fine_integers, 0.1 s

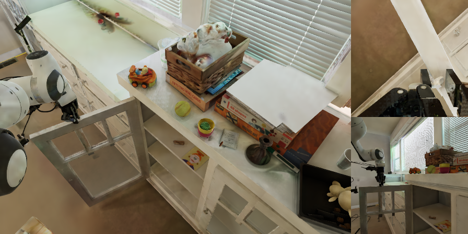R 507 338 291, 3 -5 -100, 84 54 0, 21. Camera 204 -373 1081, 54 34 -77, 53 -85 0
50732,33825,29061,14895,27090,-398,2150

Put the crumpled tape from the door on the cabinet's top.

50706,33861,29913,14911,27097,-382,19
